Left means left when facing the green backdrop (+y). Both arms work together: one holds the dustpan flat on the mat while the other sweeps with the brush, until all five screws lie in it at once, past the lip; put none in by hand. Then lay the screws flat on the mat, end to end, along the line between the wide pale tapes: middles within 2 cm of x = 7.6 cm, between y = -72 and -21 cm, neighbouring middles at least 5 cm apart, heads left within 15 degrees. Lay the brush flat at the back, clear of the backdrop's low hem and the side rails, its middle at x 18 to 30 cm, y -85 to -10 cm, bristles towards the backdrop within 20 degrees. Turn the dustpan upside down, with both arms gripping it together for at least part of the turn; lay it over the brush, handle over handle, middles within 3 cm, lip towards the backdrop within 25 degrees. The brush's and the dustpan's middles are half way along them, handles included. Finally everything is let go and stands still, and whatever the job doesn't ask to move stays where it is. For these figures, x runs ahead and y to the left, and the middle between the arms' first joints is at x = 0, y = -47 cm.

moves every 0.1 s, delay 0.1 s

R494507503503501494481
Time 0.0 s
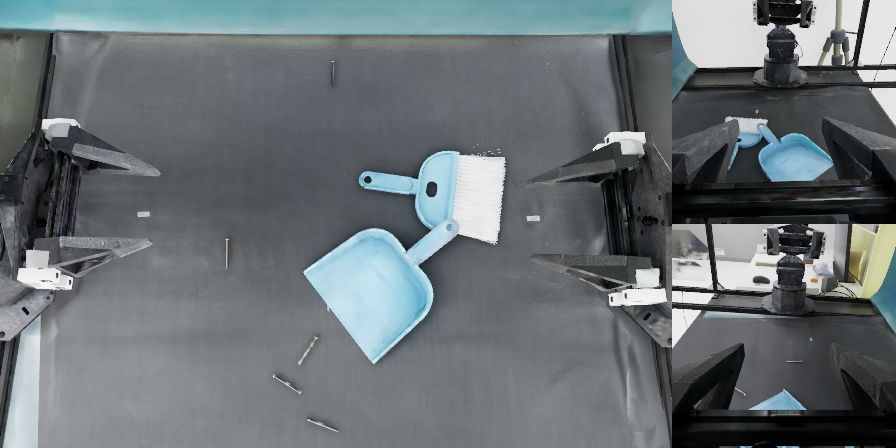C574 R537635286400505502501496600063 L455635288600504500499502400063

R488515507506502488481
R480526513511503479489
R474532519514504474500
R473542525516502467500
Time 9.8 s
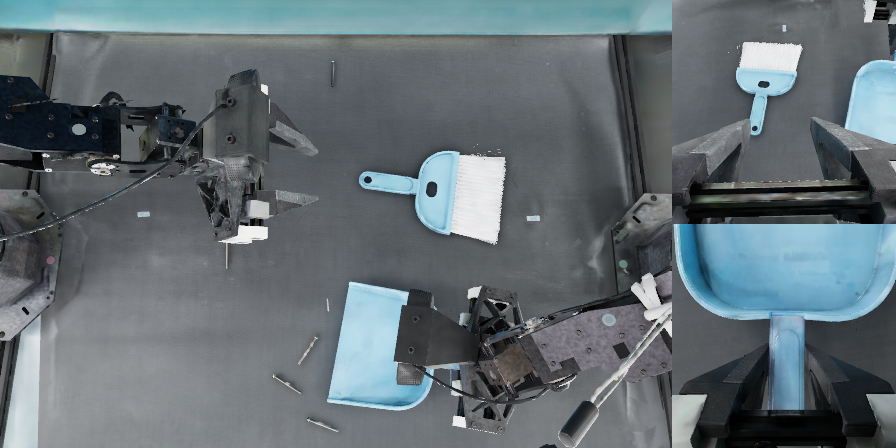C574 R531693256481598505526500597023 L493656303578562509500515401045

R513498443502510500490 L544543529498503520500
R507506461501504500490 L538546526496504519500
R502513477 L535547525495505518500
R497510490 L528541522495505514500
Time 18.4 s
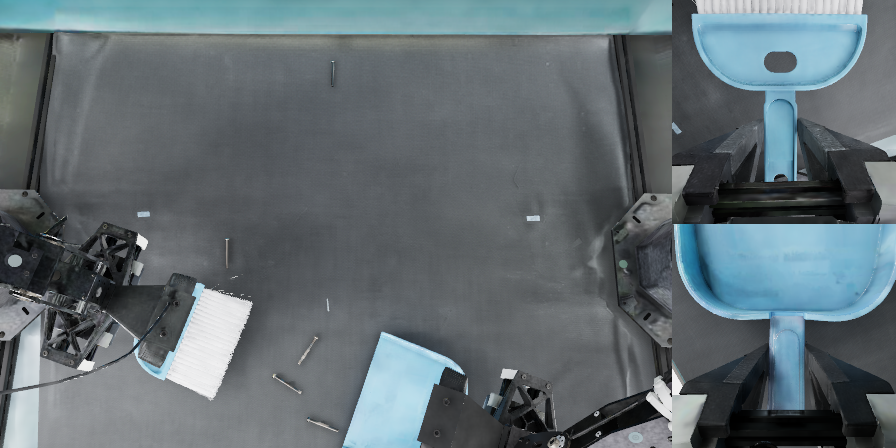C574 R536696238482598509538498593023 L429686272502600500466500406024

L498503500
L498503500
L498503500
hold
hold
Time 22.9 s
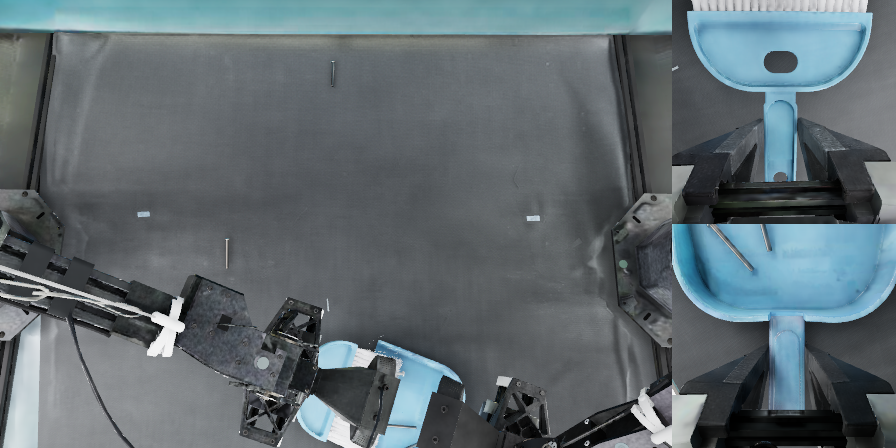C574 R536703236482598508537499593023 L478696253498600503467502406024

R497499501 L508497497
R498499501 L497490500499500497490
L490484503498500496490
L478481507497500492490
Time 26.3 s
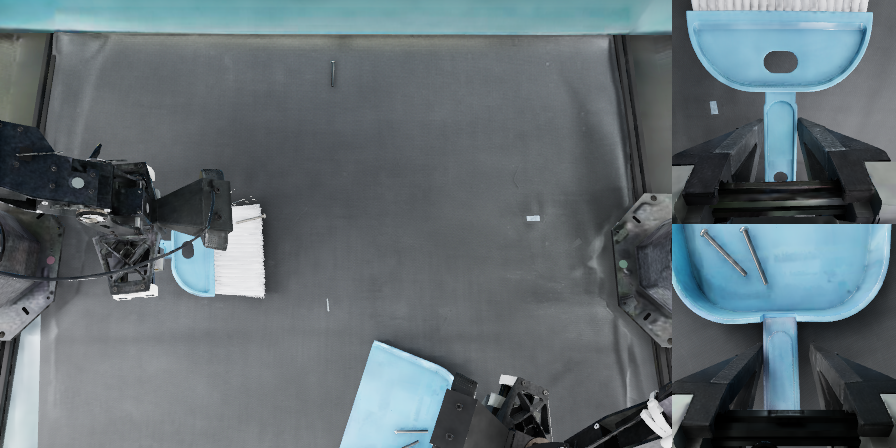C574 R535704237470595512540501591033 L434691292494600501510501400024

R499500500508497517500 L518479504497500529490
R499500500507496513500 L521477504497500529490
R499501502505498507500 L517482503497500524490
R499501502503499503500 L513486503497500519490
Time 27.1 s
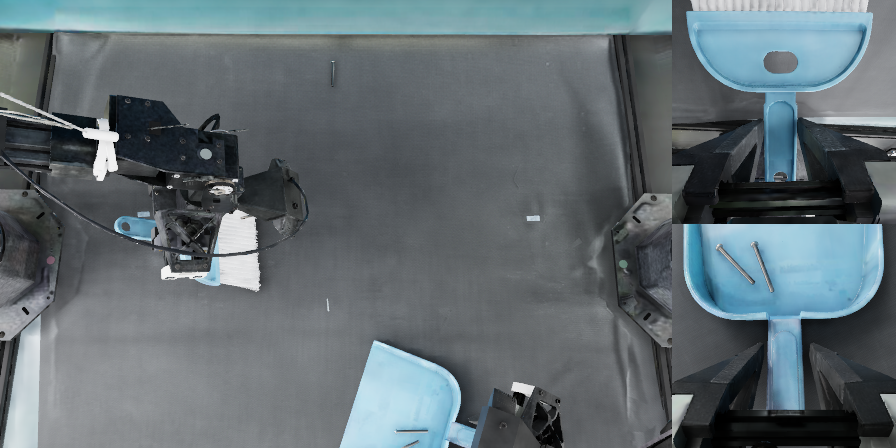C574 R534704237451585518539503592033 L440681294453588497510502400024

L470492498500500499490
L465490497500500498490
L464499499501500493490
L464508500501500489490
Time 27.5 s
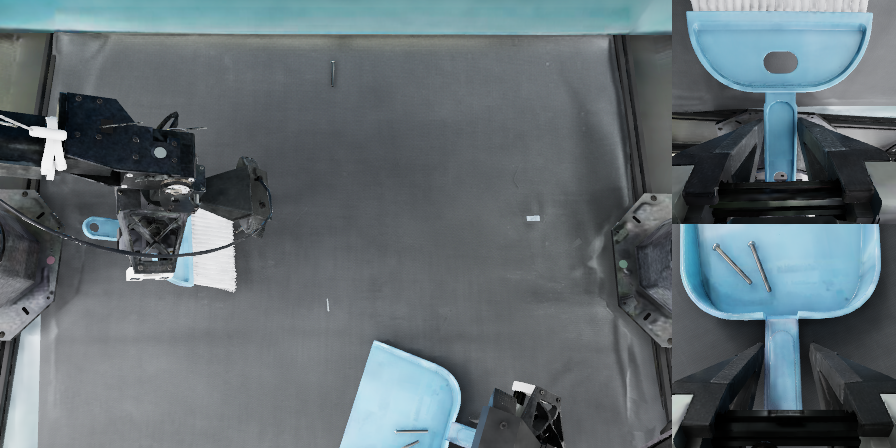C574 R534704237451585519539502592033 L430678293457590497510502400024

L462515500502500485490
L459518501502499483490
L464517501502500486490
L472514501501500490490
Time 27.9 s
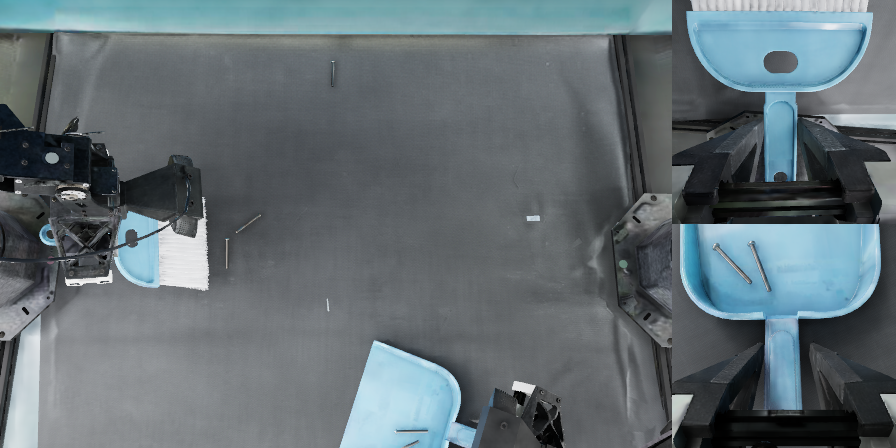C574 R534704237451585519539502592033 L416683293478598499511502401024

L483510501500500496490
L492506501
L496504501
L498503500
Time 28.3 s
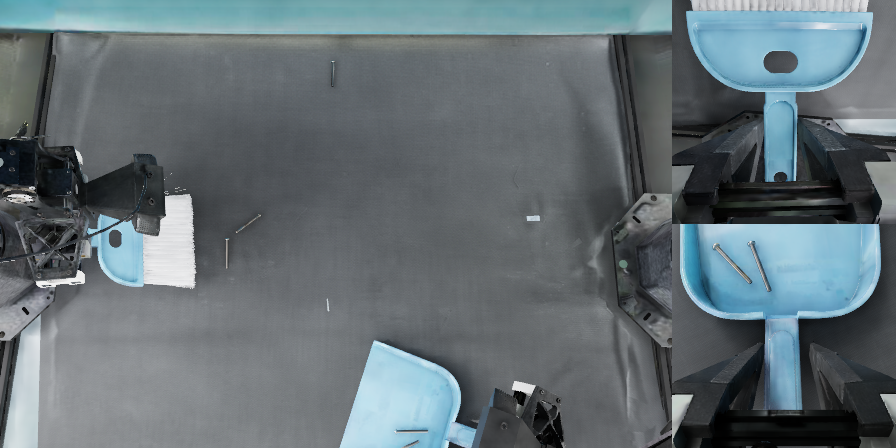C574 R534704237451585519539502592033 L413685294484599500511501401024

L498503500
L498503500
L498503500
L498502500
hold
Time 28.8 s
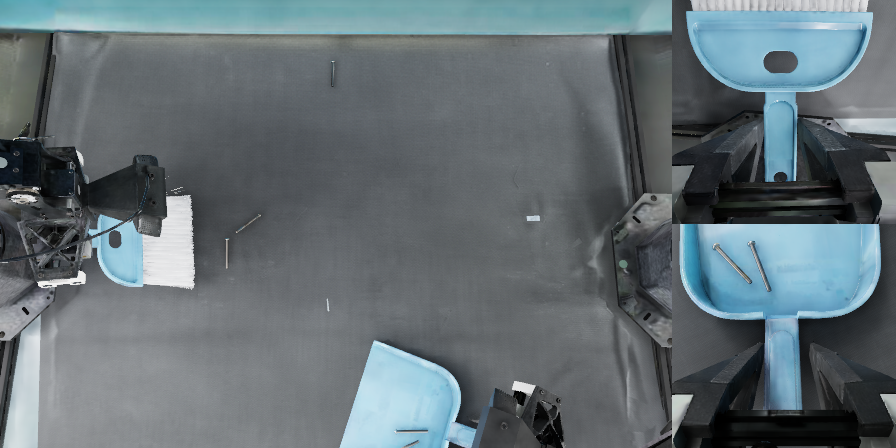C574 R534704237451585519539502592033 L413685294483599500511501401024

hold
hold
hold
R500500500500500500467
R500500500500500500467
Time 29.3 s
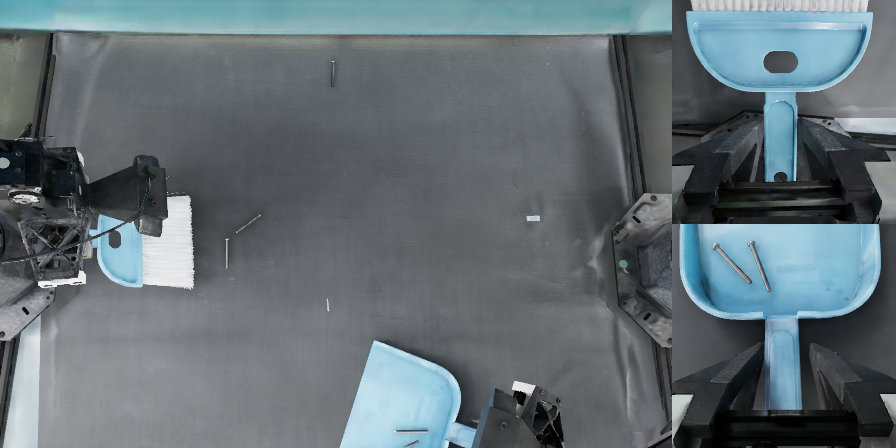C574 R534704237451585519539502592028 L413685294482598499511501401024

R500500500500500500478
R500500500500500500478
R500500500500499500478
R500488500
R500477500500498500490
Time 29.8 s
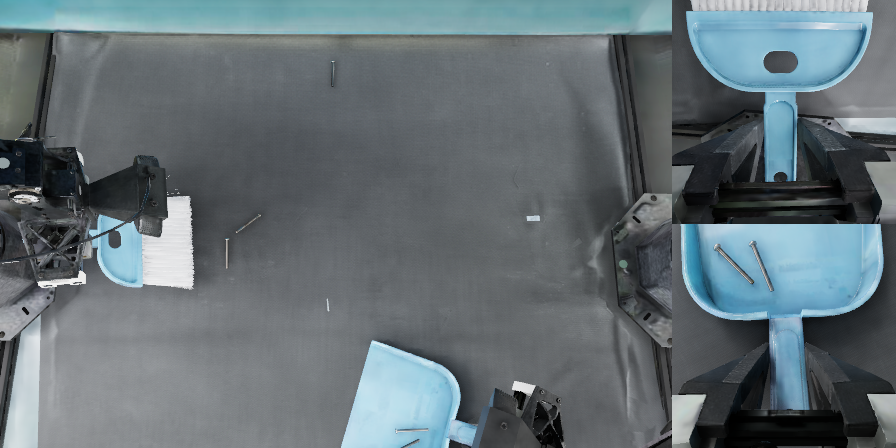C574 R534704237451585519539501592023 L413685294482598499511501401024

R495467510499495500490
R489462519498493501490
R483473536498493501490
R479486548498494500490
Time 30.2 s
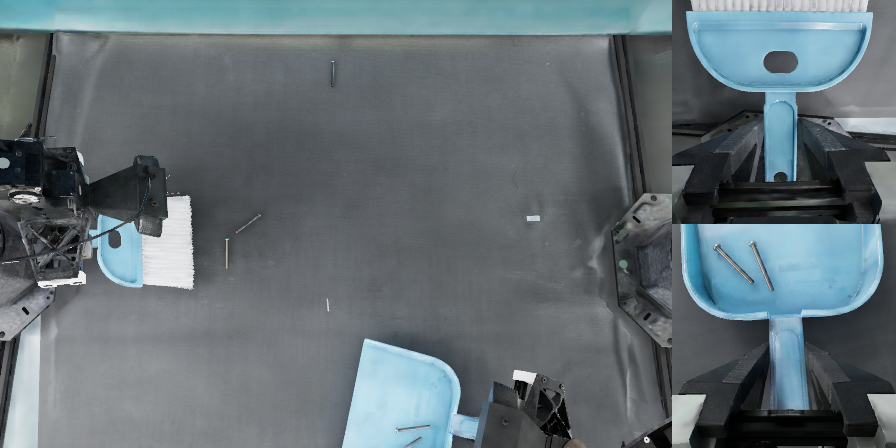C574 R532694243450585516529499596023 L413685294482598499511501401024

R478493552498493500490
R478495553498493500490
R478494551498492500490
R479494551498493500490
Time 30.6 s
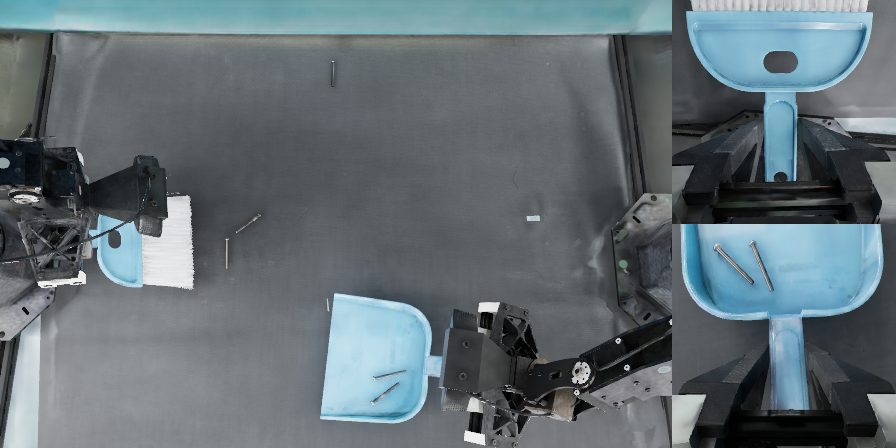C574 R525694261452587511518498598023 L413685294482598499511501401024

R478494551497493499490
R478494551496494498490
R477494550496495498490
R472492550495497498490
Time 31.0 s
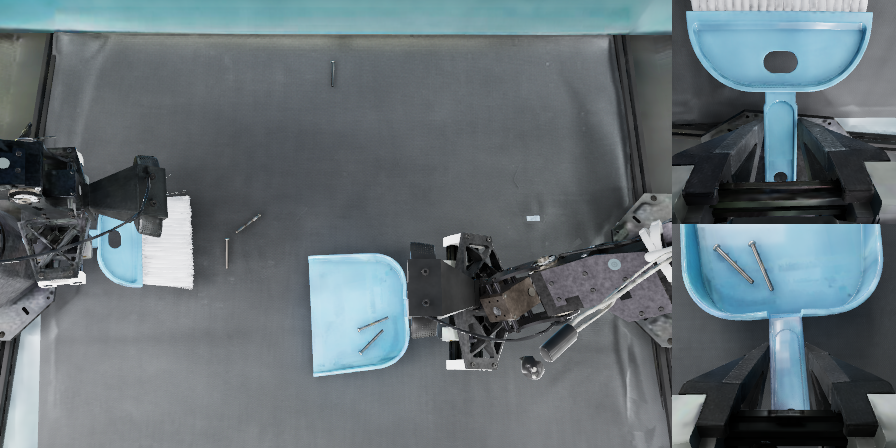C574 R520694280456590504503497600023 L413685294482598499511501401024

R472493550495496498490
R472493551496496498490
R472493550496498499490
R473494550497499500490
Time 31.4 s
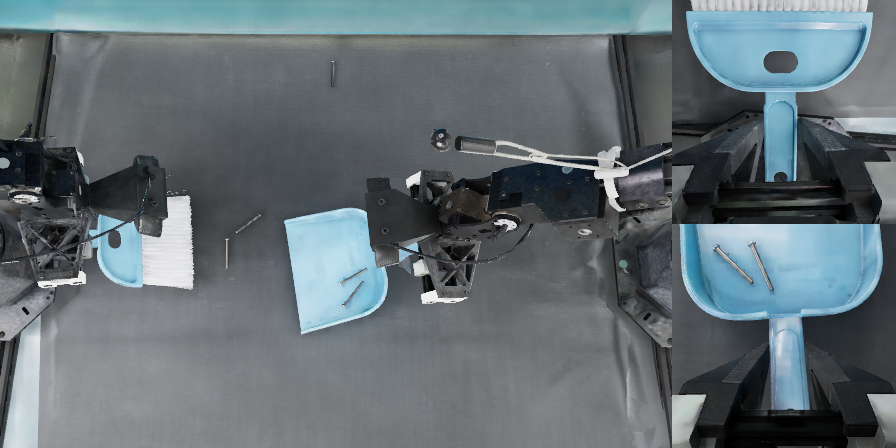C574 R513694297462592497494500600023 L413685294482598499511501401024

R479501536
R484508523
R489506509
R490499504500501503490
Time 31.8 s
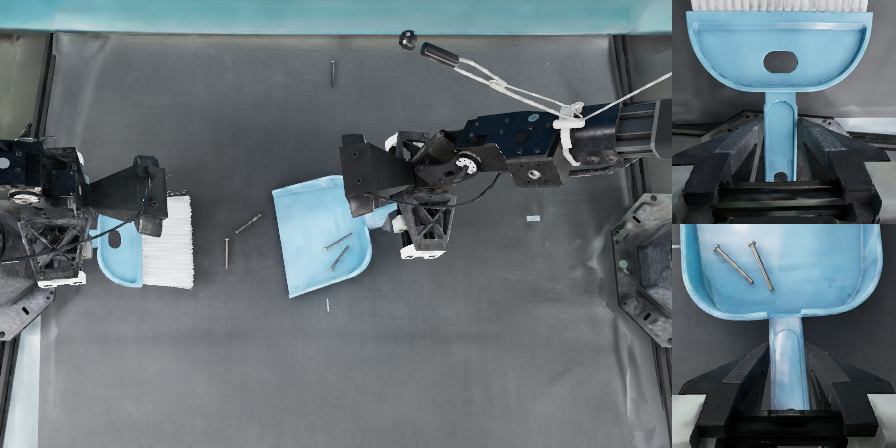C574 R509697306463593495493502600023 L413685294482598499511501401024

R490494503500501503490
R491494504500501503490
R492493504500501503490
R492493503500501503490
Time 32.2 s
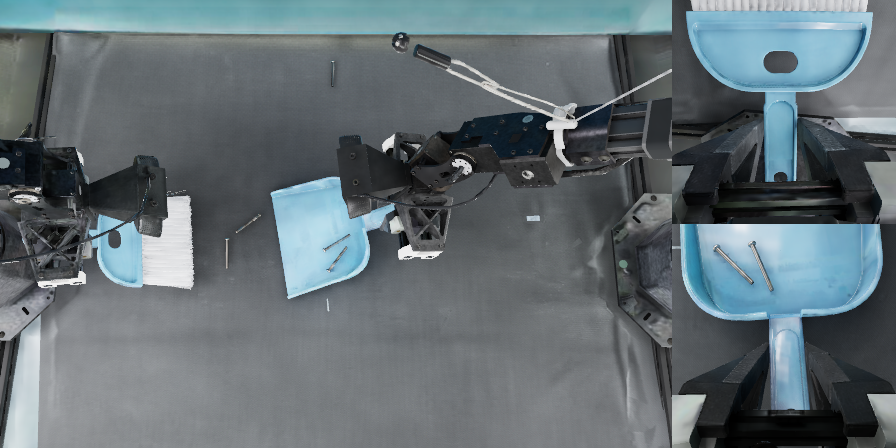C574 R509697306463593495493503600023 L413685294482598499511501401024

R494494503
R496496503
R498497503
R499498501
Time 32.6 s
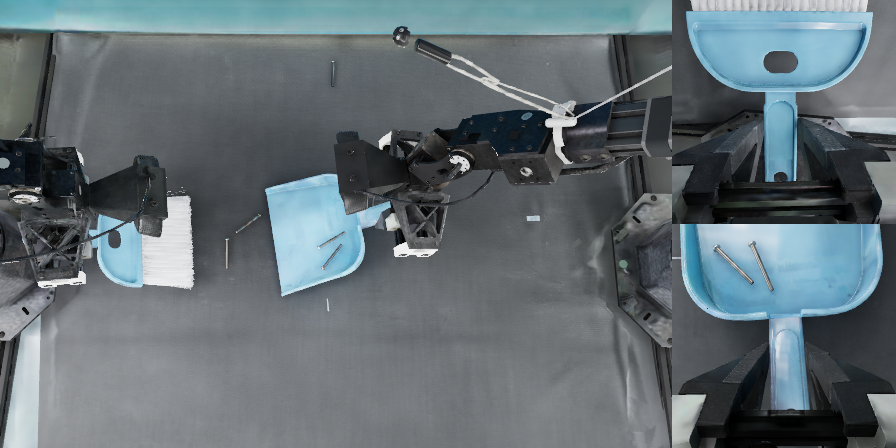C574 R507696306461592495494503600023 L413685294482598499511501401024

hold
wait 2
R500501501501502501490 L503503500
R499504501501504501490 L504506500
R501505501501504500490 L505507500500499499490
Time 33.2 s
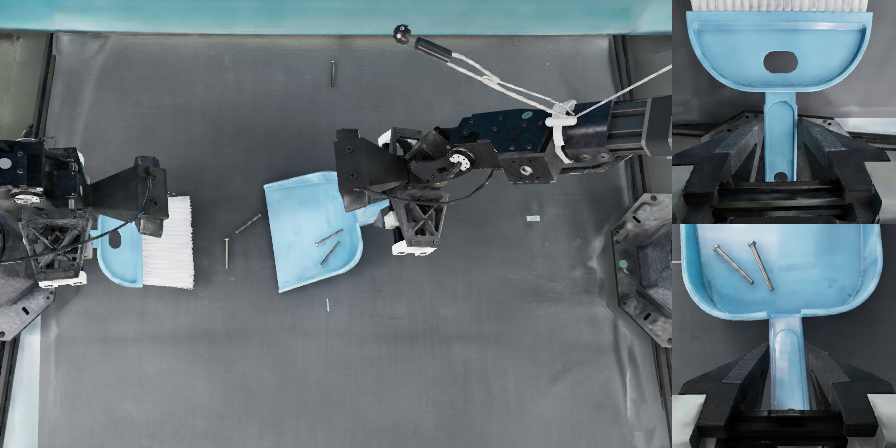C574 R506696307460592496496502600023 L413686294482598499511501401024

R503509499 L505507500
R504512498501501498490 L504507500
R505513497 L503506499
R506514496 L502504499
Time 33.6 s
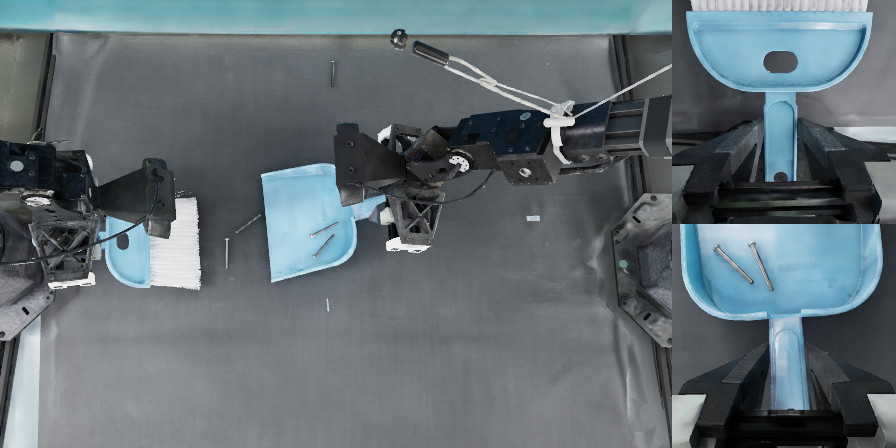C574 R505697309458591500500500600023 L415688294483598499511501401024

R506515495 L501502500
R506513495
R506510495
R506508495
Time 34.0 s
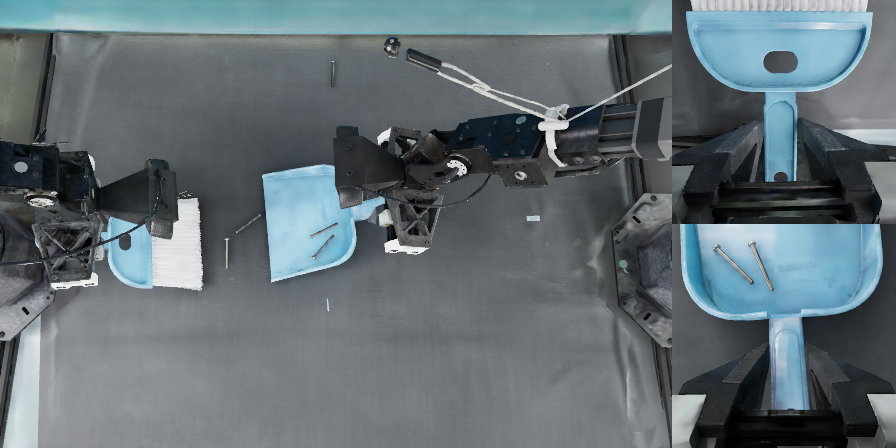C574 R505698309458591500500500600023 L415689294483598499511501401024

R506508495
R506508495
R506508495
R504505496
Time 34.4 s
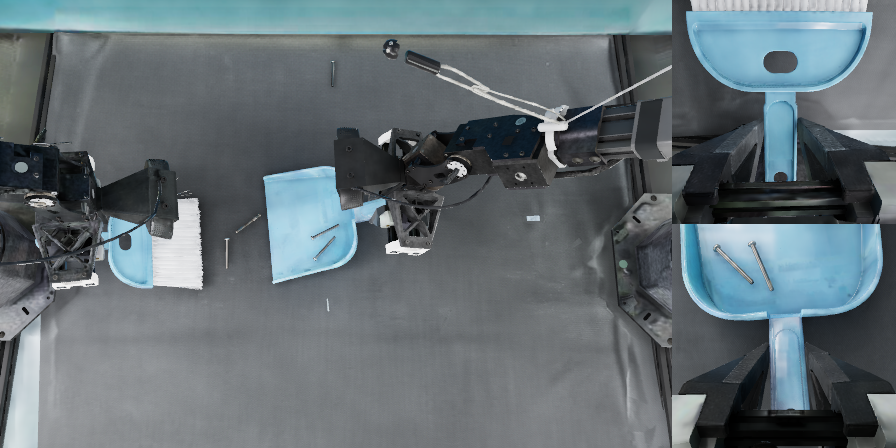C574 R506699308459591500500500600023 L415689294483598499511501401024

R503504498
R503503498
R502503498
R502502498
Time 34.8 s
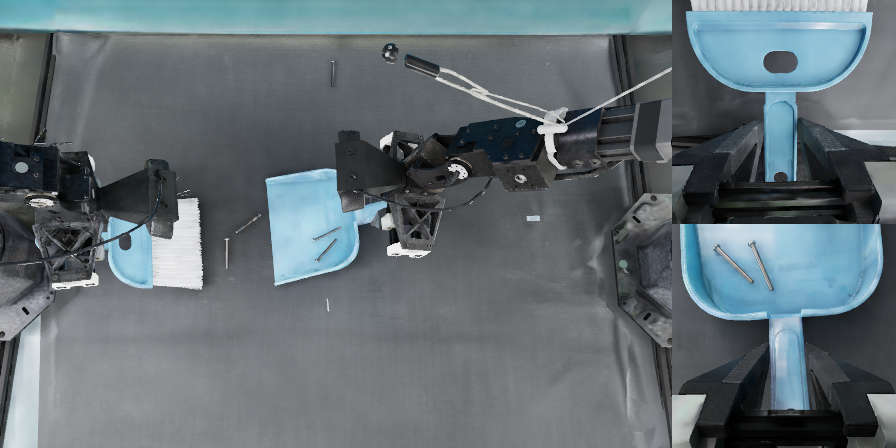C574 R506700308460591499500501600023 L415689294483598499511501401024

R501502499
R501502499
hold
hold
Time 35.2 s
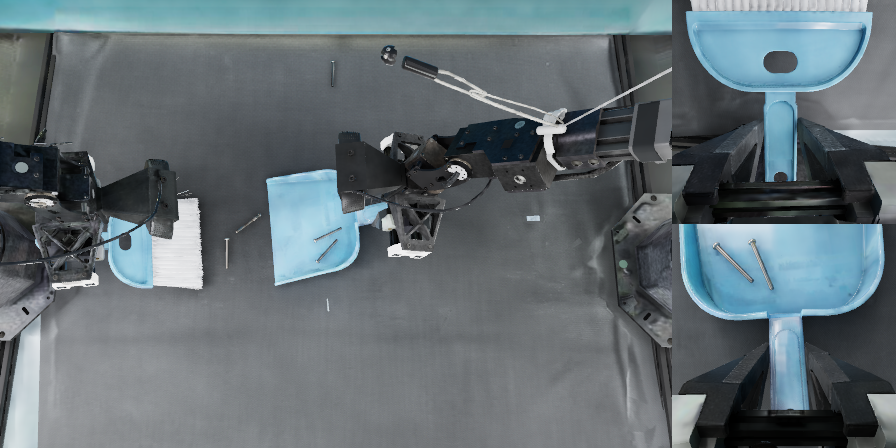C574 R507700308460592499500501600023 L415689294483598499511501401024

hold
L502499502
L503500504
L503500503
L503499503
L503498502
L503498502
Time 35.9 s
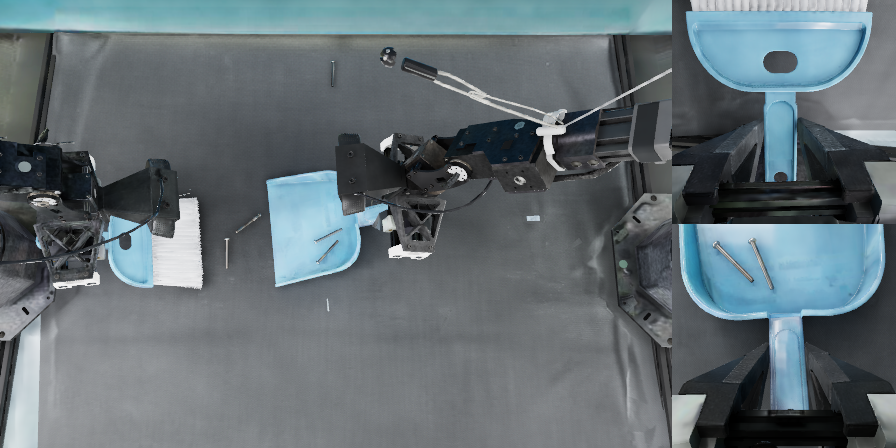C574 R507700307461592499499501600023 L415689294482598499512501401024

L503498502
L503498502
L503498501
L502499501
hold
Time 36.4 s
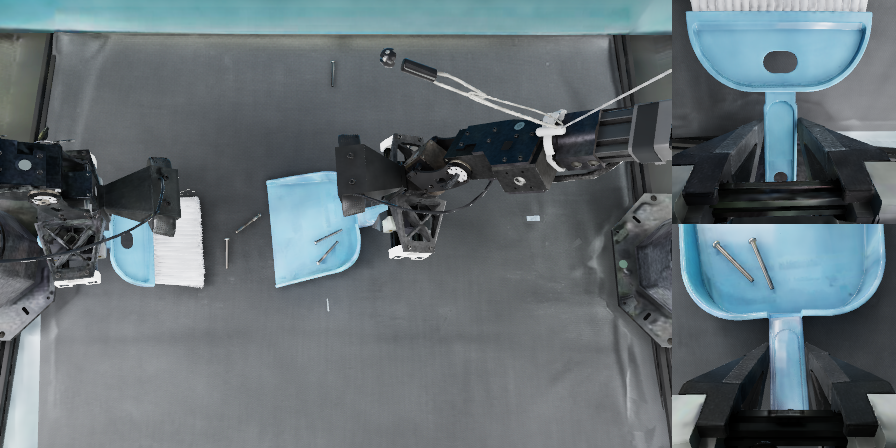C574 R507700307461592499499501600023 L415689294483598499512501401024

hold
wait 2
R500501500 L504503501
R500501500 L509507501
R499501501 L513510502
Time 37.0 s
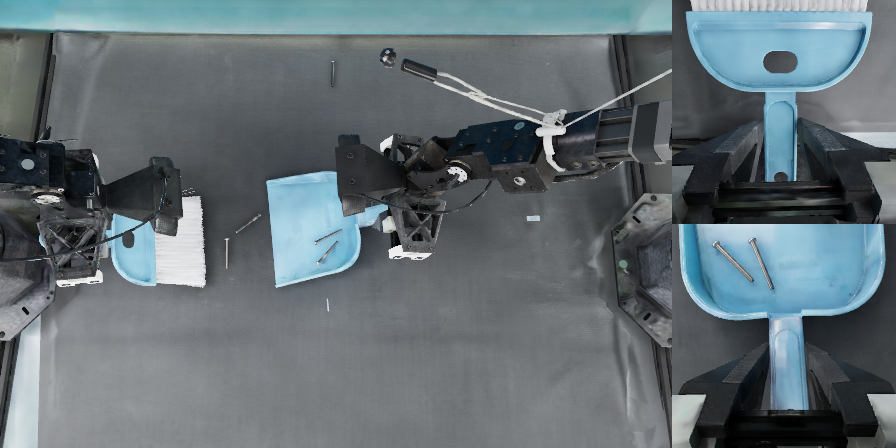C574 R507701307461592499499501600023 L416690295482598499512501401024

R500502501 L514511502
R500502500 L523508503
R500502500 L531505504
R500503500 L546503506
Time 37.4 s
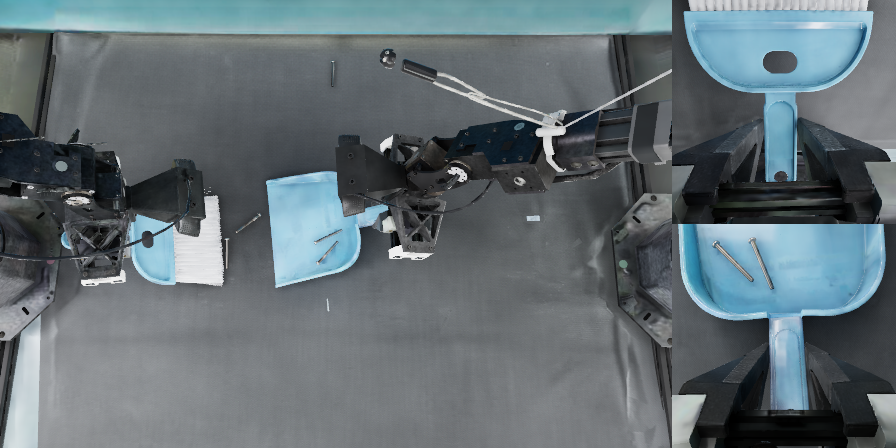C574 R507701307460592499499500600023 L422693295482598499512501401024

R500503500 L555503508
R500502501 L557502508
L555501508
L544500506
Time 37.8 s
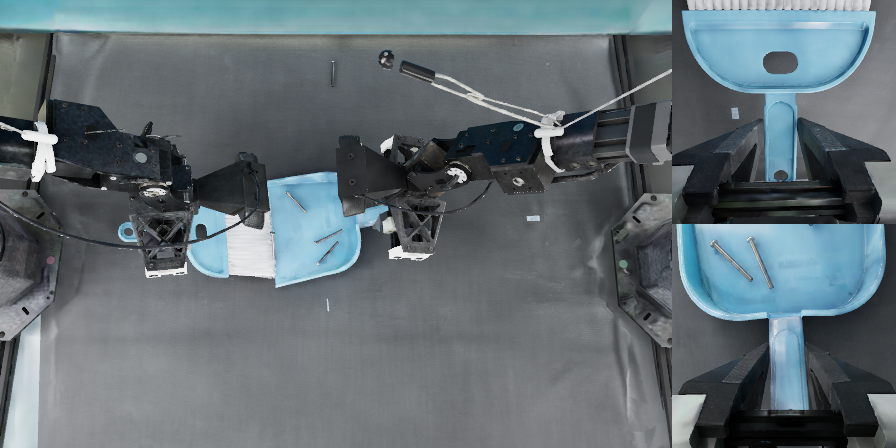C574 R507702307461592499499501600023 L440694298481598499511501401024

L536498504
L519497501
L508497499
L498491498501499497490
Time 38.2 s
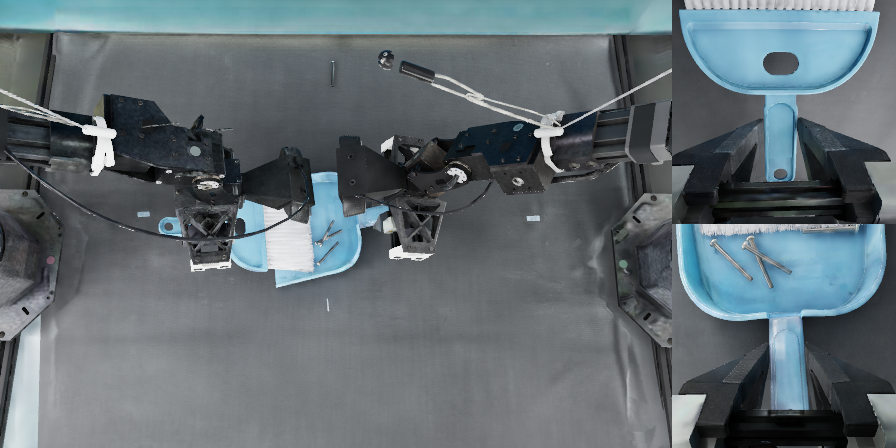C574 R507702307461592499499501600023 L451695300482598499511501401024

L492484497501499495490
L479482495501499491490
L468485493502499489490
L461491493502500488490
